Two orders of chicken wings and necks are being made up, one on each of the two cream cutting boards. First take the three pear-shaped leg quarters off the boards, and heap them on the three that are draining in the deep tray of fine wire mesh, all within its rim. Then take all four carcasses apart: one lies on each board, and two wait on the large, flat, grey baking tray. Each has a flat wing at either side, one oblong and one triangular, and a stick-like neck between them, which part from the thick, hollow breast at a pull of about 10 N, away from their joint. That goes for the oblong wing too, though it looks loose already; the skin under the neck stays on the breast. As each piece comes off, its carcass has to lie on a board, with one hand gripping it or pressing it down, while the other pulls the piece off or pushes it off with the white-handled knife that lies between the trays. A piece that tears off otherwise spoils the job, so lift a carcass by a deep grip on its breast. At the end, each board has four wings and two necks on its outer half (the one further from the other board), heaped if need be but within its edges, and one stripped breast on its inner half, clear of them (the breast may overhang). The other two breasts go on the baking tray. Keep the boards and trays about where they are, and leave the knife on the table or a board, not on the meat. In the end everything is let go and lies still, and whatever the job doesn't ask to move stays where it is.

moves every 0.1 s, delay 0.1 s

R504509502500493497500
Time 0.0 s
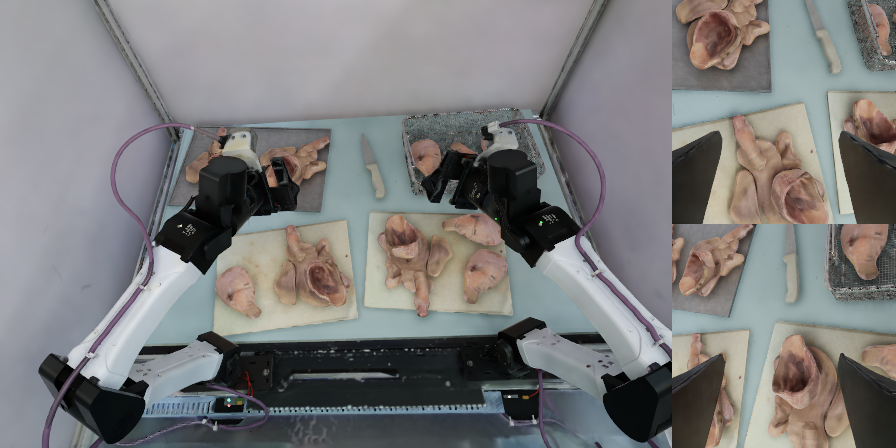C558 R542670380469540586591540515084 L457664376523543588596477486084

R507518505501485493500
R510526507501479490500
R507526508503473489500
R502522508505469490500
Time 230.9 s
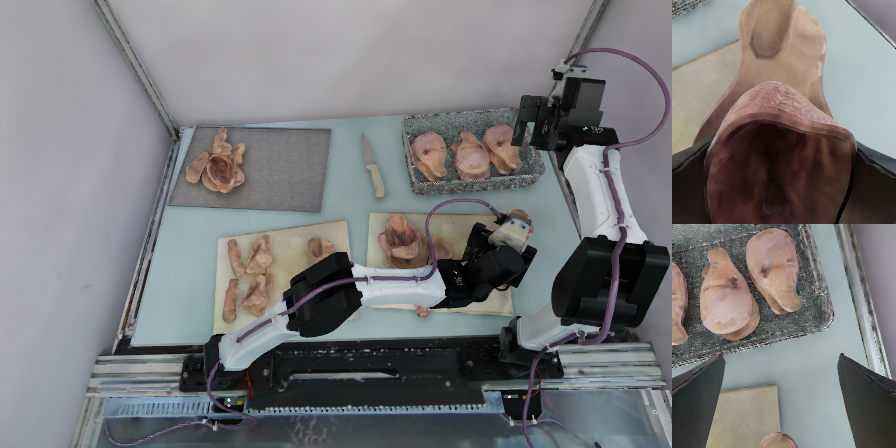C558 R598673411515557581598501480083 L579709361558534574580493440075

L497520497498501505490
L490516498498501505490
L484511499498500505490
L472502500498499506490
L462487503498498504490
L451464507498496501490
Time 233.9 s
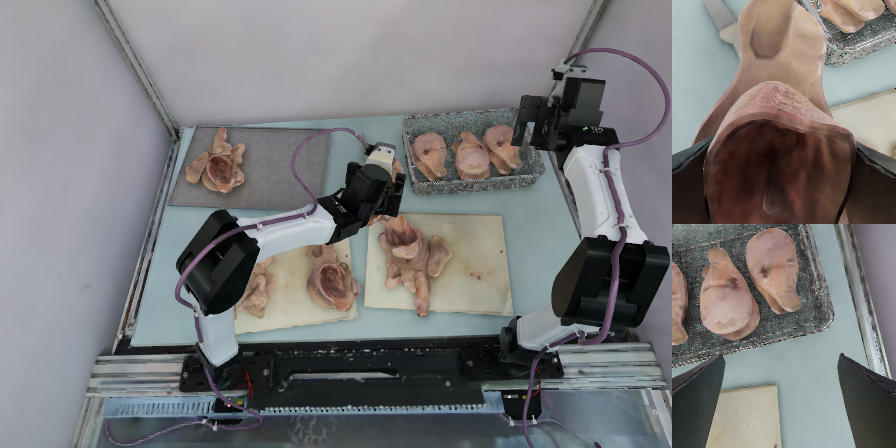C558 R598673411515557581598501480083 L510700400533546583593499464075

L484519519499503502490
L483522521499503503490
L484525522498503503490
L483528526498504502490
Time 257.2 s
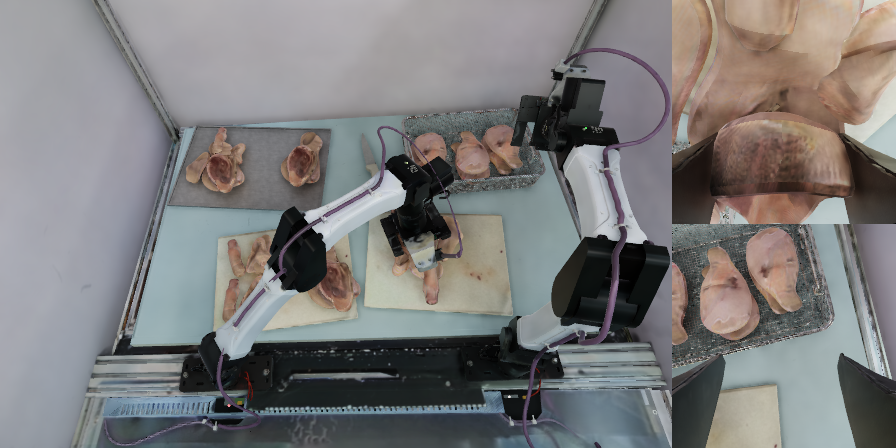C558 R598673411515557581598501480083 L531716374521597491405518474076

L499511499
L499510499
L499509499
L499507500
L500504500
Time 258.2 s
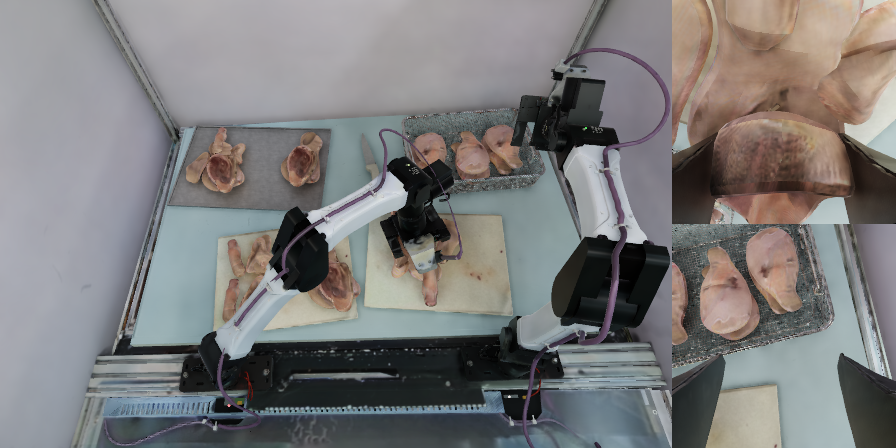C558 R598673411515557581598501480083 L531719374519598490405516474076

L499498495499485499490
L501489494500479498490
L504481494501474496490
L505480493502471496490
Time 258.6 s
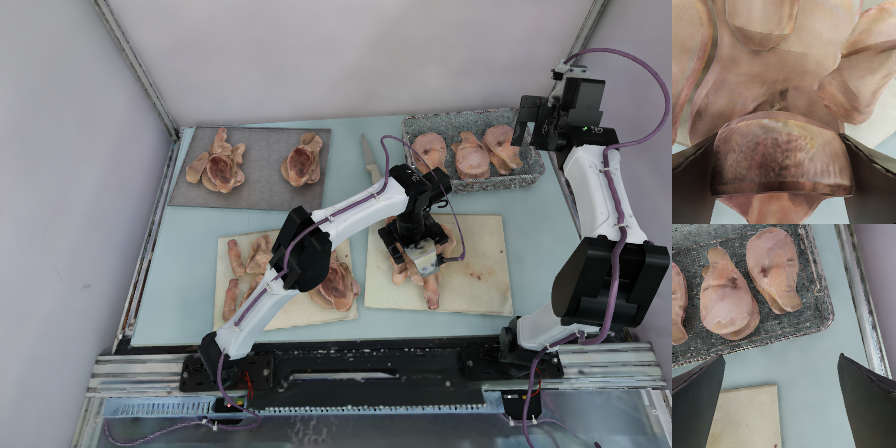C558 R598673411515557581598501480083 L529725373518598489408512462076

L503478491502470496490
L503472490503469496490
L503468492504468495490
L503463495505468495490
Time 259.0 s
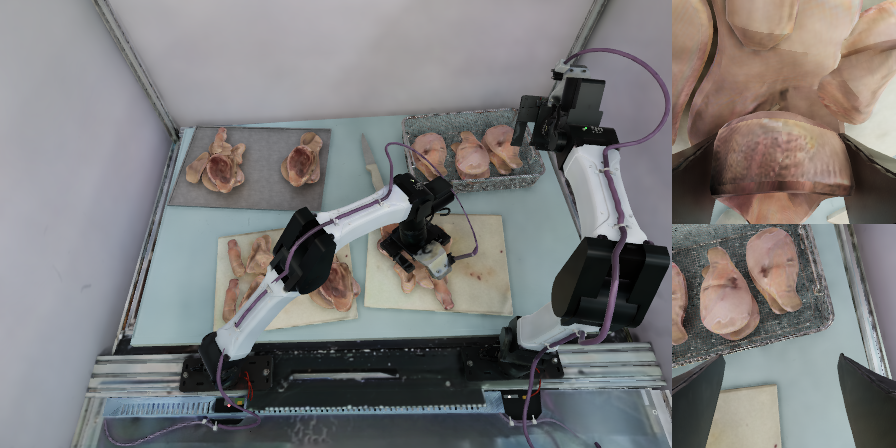C558 R598673411515557581598501480083 L529729370518598490421508439076

L503462497505467494490
L502463497505467495490
L500466497505467495490
L499468496505467496490
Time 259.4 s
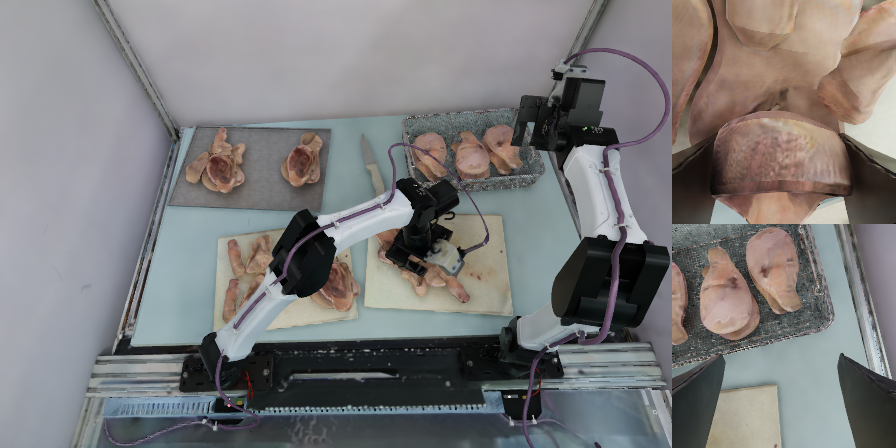C558 R598673411515557581598501480083 L529728368520598494440507420076

L500468495505467496490
L501468496505467496490
L502467496506467496490
L502467496506467496490
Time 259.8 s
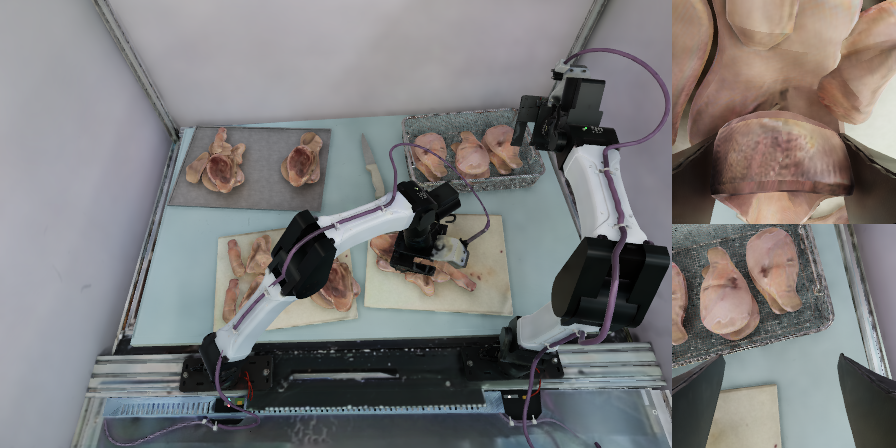C558 R598673411515557581598501480083 L528729366519598498465505406076

L501468495506467496490
L500468496505467496490
L500468496506467496490
L500468496506467496490
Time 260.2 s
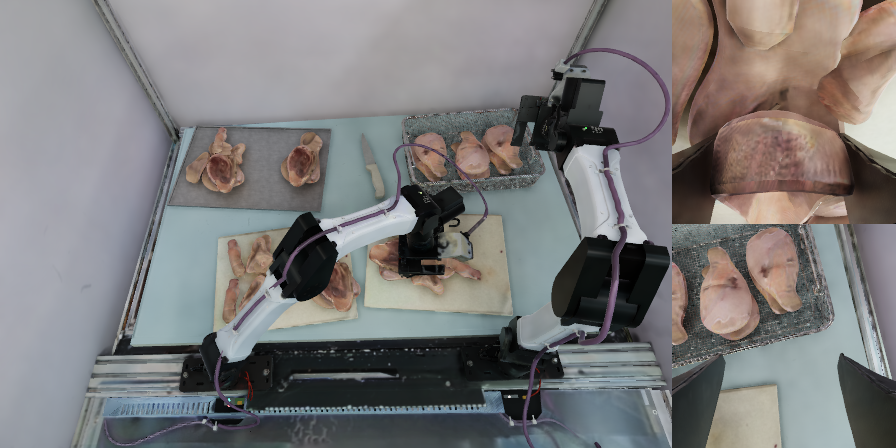C558 R598673411515557581598501480083 L528729364517598502492504400076

L500468496506467496490
L499469496506467496490
L499469496506467496490
L498469496506467497490
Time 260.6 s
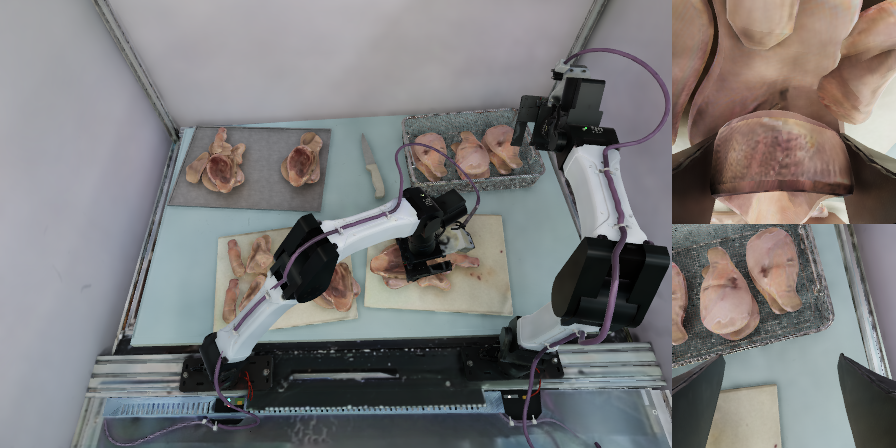C558 R598673411515557581598501480083 L528729361515599506522503403076

L498469496506467497490
L497470495506467498490
L496470495505466498490
L494471496505466499490
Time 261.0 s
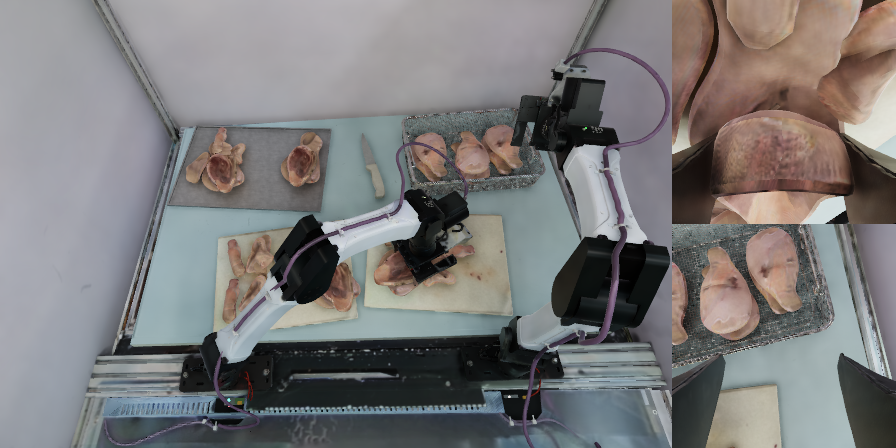C558 R598673411515557581598501480083 L529729359514599509548502412076

L493471496505466499490
L492472496505466500490
L490473496505466501490
L490480495504471502490
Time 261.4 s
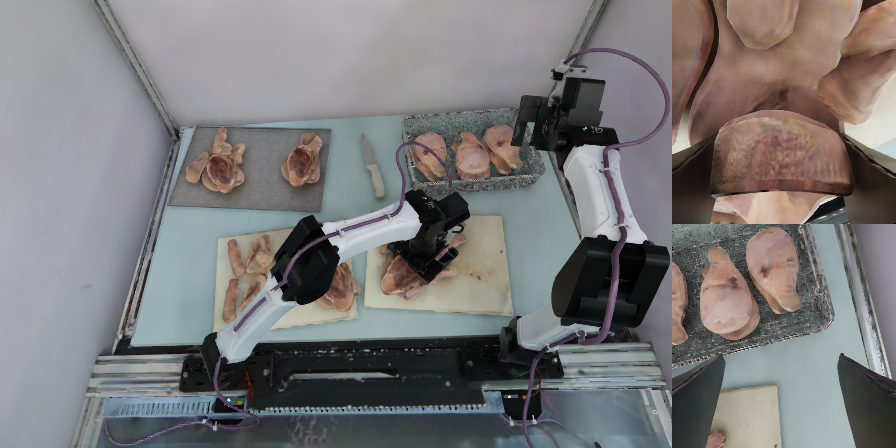C558 R598673411515557581598501480083 L529729357512599511568500427076

L489486494504475502490
L488485495505483503490
L487485496505488503490
L486484498505492504490
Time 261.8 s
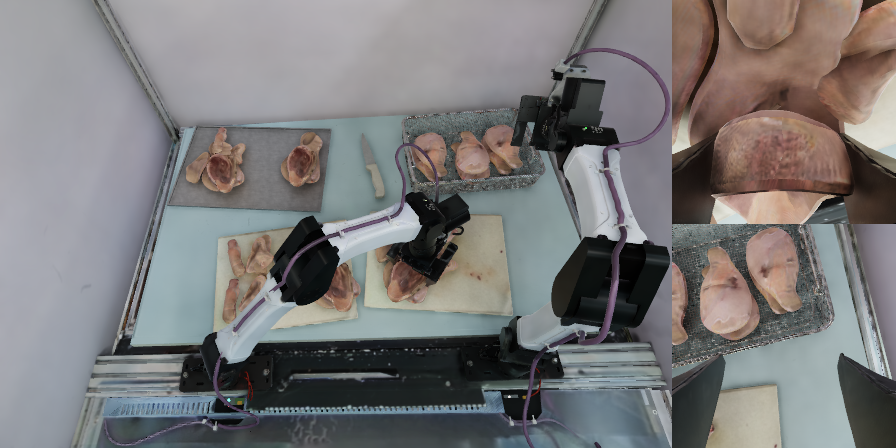C558 R598673411515557581598501480083 L530729356511598514581499441076

L485484499504494504490
L485483499504494505490
L485483499504495505490
L486484499504496504490
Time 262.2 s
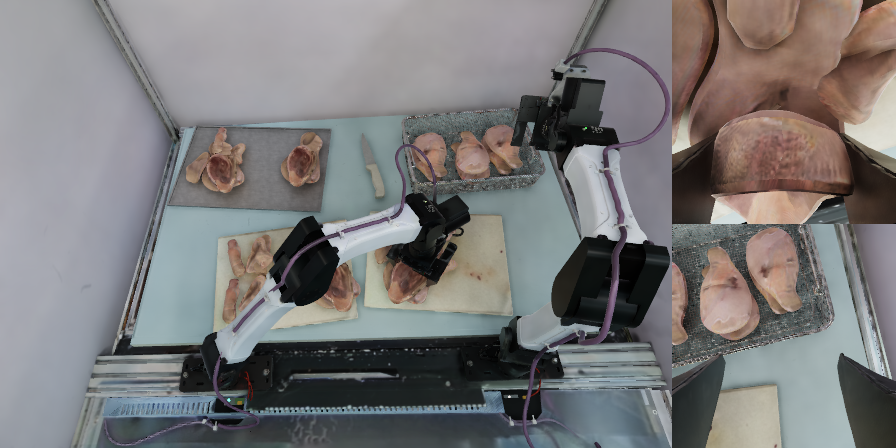C558 R598673411515557581598501480083 L529729356510599514582500443076

L490485500504498502490
L498487501503499500490
L504490503503500498490
L507502504502501497490
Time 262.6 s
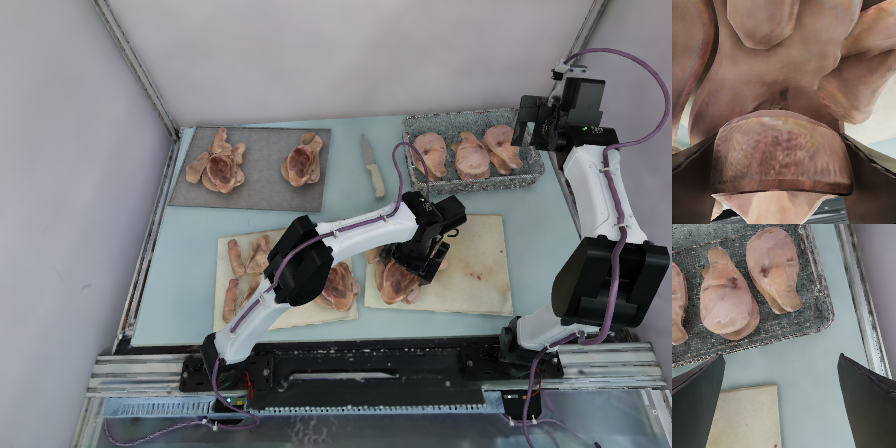C558 R598673411515557581598501480083 L524726355504599516584505447076

L507511504502501498490
L507515504
L507519503
L505518502
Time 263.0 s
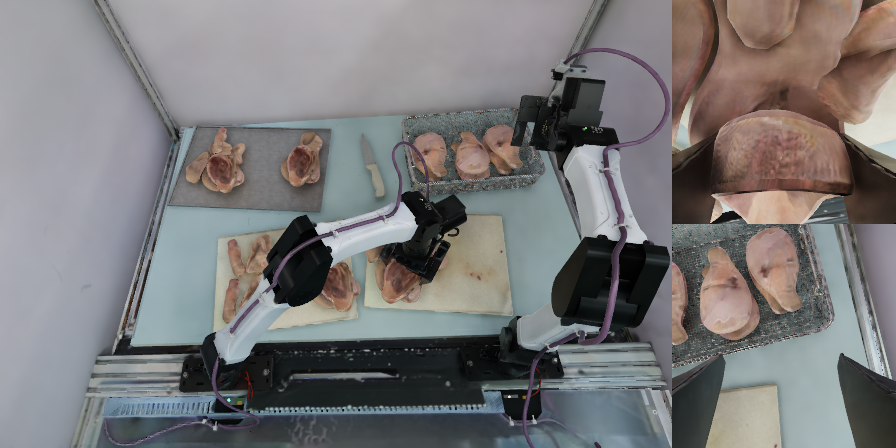C558 R598673411515557581598501480083 L525727356505598518585505447076

L503518501
L502518501499501500490
L501518500499501501490
L501517500
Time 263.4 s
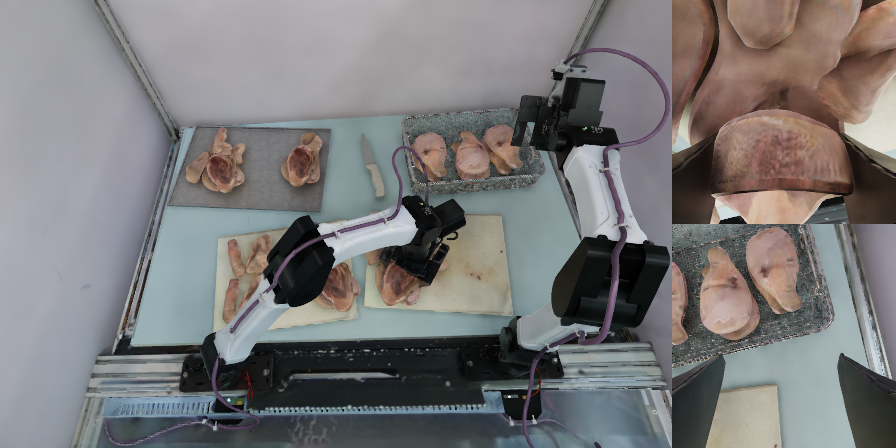C558 R598673411515557581598501480083 L524729355504598518584506447076

L501518499498501502490
L501518500
L501517500
L501517500
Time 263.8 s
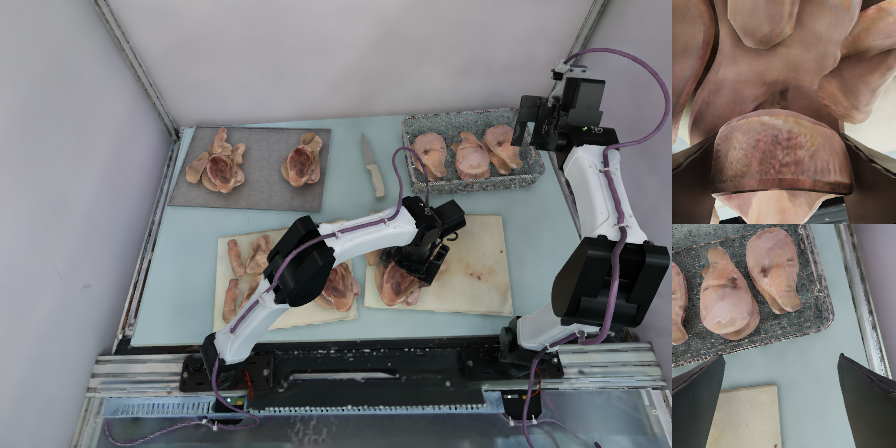C558 R598673411515557581598501480083 L524729355504598518584506447076

L501517500
L501517500
L501517500
L501516500
L501515500
L501515499
L499513498
L499510498
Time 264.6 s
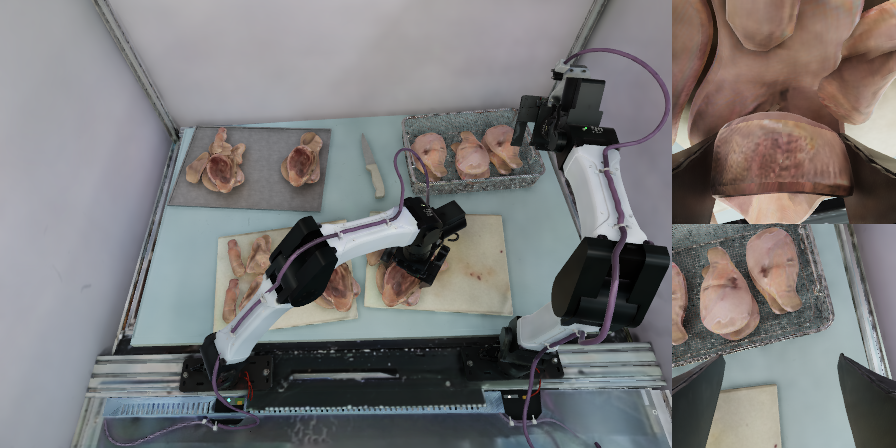C558 R598673411515557581598501480083 L525731355504598517584506447076

L499508498
L499508498
L499507498
L499507498
L499507499
L499506499
L499506499
L499506499
R491510493494502502500 L499506499500501501514
R482520486489505504500 L499506500500501501509
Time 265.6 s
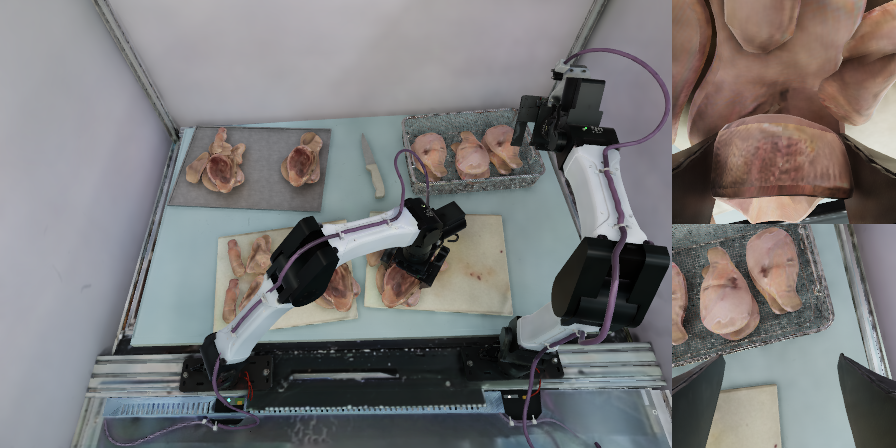C558 R598673411515557581598501480083 L525731355504598517584506447076

R481522485489506505500 L499506500500501501508
R479528480486508506500 L500499501505499496500
R481533477484511506500 L501492503510498491500
R485531478485511505500 L501491503510497490500
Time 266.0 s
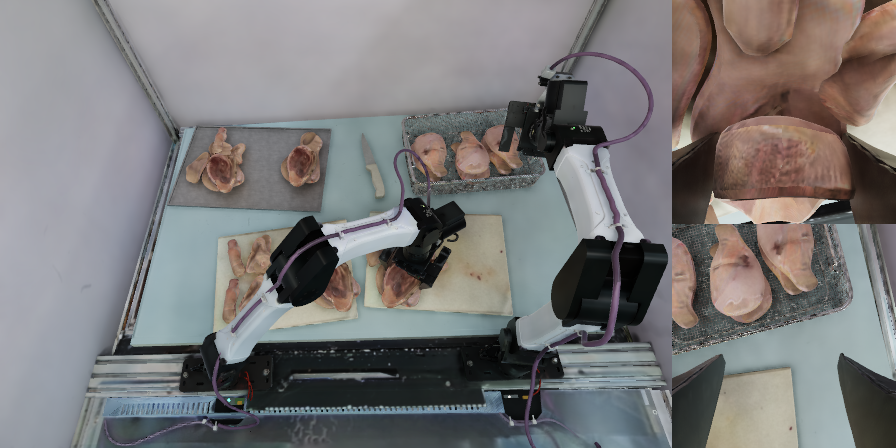C558 R591678407515565574597503477083 L525732356507598518583505445083

R481536476483511505500 L501488504514497489500
R481540473481512505500 L500485506517497489500
R485536476483511504500 L500485506517497490500
R483538473482512505500 L500485507519497490500
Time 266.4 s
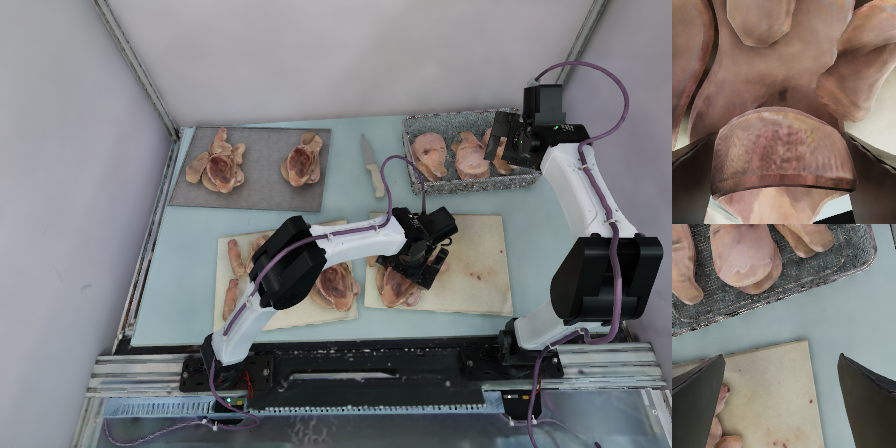C558 R584684403516574566596505471083 L525731356516595527583502445083

R482539471481513505500 L500485507520496489500
R485534474483511504500 L500485507518496490500
R485534474483510504500 L500484508518496490500
R488531475484510503500 L500484508516496490500
